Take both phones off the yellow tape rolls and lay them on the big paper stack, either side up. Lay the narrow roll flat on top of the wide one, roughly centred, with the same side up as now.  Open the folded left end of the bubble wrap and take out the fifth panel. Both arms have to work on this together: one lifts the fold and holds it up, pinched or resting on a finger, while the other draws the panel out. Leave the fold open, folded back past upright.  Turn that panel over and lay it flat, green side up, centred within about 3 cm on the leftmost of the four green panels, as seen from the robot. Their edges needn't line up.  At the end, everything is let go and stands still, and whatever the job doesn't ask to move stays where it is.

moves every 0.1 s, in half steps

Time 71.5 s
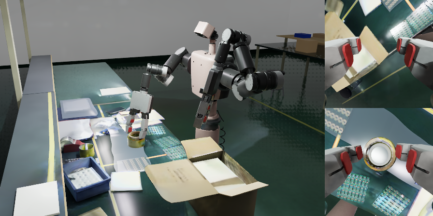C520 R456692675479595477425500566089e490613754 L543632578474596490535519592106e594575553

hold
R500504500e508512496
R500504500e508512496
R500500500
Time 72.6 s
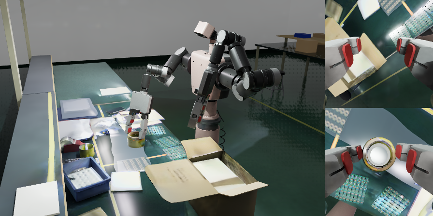C520 R456693675479595477425499566095e491614754 L535635583473596490535519592106e588574555

R500498500500500500509 L408542565e411500532
R500476500500500500507 L404546567e395512542
R500454500 L404550572
R492454488500500500480 L404550567496504499500
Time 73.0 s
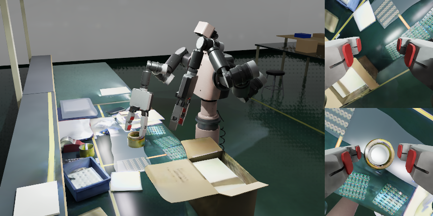C520 R455687675479595477425499566094e491611753 L513644598473596490535520591106e570574564

R485460478499500502479 L402552565494506501500
R492478488500500500476e501462493 L449530536e446526536
R498492499500500500474e492478504 L492510507e477524510
R489490488497504500500 L454530525491514505500
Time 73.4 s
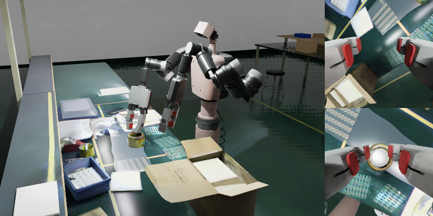C520 R454683672479595476426500567059e491603752 L501651605471595488538524589106e560578571

R489492488e504476495 L457528522491512505500e469518526
R498496499e496482502 L492510507e487512510
Re495486503 Le498502503
R490492490498504499500 L454528522491512505500
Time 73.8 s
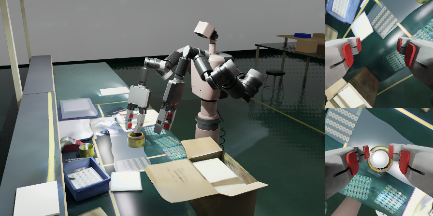C520 R453683671479595476426501567060e490600752 L498654607470594486542526587106e556580574

R483492479482528488494 L409558540478526511494
R484498482468548480495 L403572545473532512494e439560567
R484504485460554476493 L404572544473534512500e444586568
R484506485459558475494 L401572547474534513500
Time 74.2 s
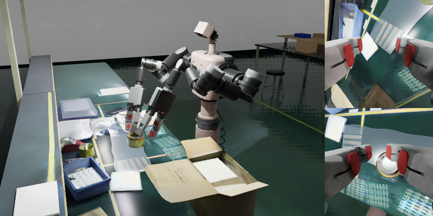C520 R450681666481589459457530585046e484612761 L473668616454586477557549567099e545595589

R486508486459560475495e500612548 L406576548474532513494
R487508484459560475495e521616537 L407578549474532513494e489658588
R490510484460558473495 L409578548474532513500e512658591
R490510484459558475494 L411580547476530511500
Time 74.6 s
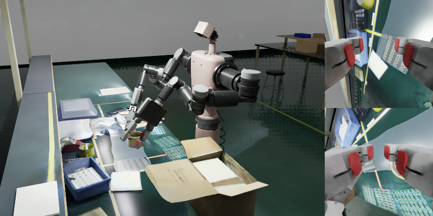C520 R446682662474577442506561579035e488634769 L451682626439574473564567539094e543623605

R491510485462552477495 L428564542480524509495
R494510488468544480500 L445552528484518508495e531570560
R499506494485524490500 L472528513492510504500
R504502498 L499512504
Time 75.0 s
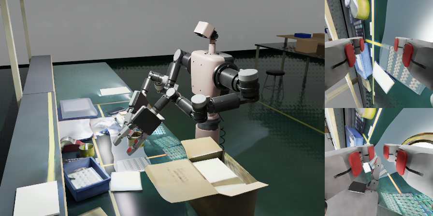C520 R445684660466570437532571562031e497646772 L442692630433570473565572525090e548637616

hold
hold
hold
hold
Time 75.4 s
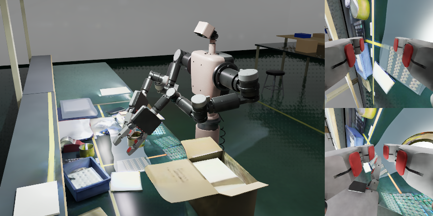C520 R445684660466570437532572562031e497646772 L442692630433570473565572525090e548637616

hold
hold
hold
hold
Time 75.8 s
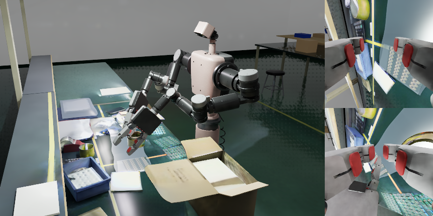C520 R445684660466570437532572562029e497646772 L442692630433570473565572525090e548637616

hold
hold
hold
hold
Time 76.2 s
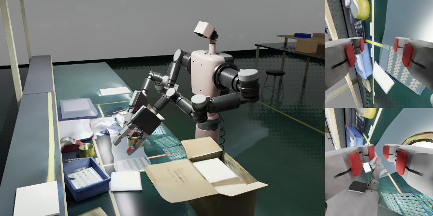C520 R445684660466570437532572562029e497646772 L442692630433570473565572525090e548636616

L491508498501500498486
L481516498502502497486
L477520494501504496482
L474522494501504496483e504508524
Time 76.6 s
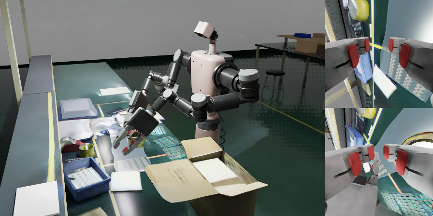C520 R445684660466570437532572562031e497646772 L437695630434571475567571524058e547636617

L472520493500502497489e506510531
L475520496502502497492
L476518491
L479514491e503502528
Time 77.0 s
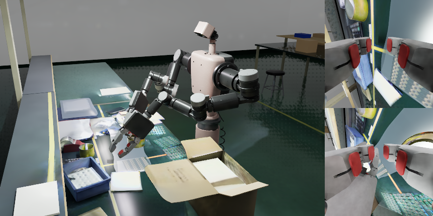C520 R445684660466570437532572562031e497646772 L432699628435572477568569523050e547636621

L488510496e508508529
L499512502
L500512500
L500508500
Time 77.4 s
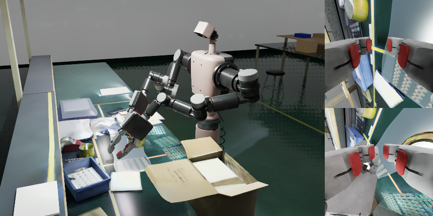C520 R445684660466570437532572562030e497646772 L430701628435572477568569524050e548637624

L500504500
hold
hold
hold
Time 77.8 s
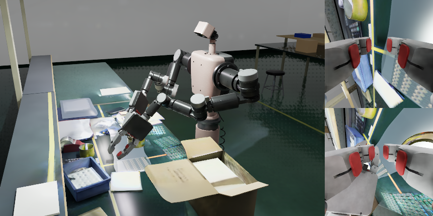C520 R445684660466570437532572562029e497646772 L430701628435572477568569524050e548637624

L500502500
L499504502
hold
hold
